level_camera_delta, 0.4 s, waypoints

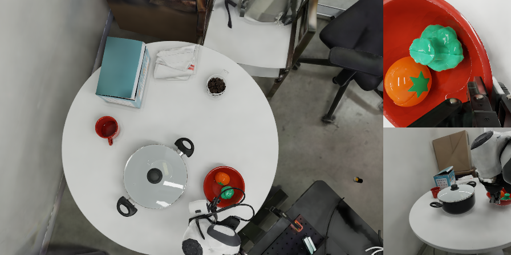R 89 1403 -69, 26 90 36, -46 44 -77, 8. Camera 1471, 0 99 16, 100 0 0

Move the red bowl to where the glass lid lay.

R455494429503512502492
